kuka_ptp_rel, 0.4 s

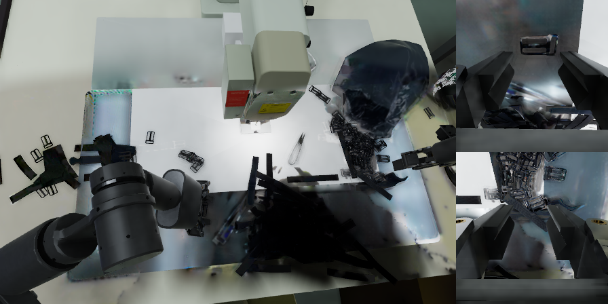R joints -47 55 79 -104 51 135 25, 406 -418 129, 3 1 -100, -2 -100 -1, 33. L joints -119 -99 151 -98 -34 102 -153, 346 46 25, -6 -30 -95, 98 -18 -1, 43. Camera 308 54 640, 28 -11 -95, -8 -99 9

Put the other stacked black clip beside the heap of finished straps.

R: GRIP(34.6)
L: PTP_REL {A1 1.14, A2 -0.96, A3 -1.76, A4 -0.02, A5 1.73, A6 1.41, A7 1.76}
L: GRIP(27.6)
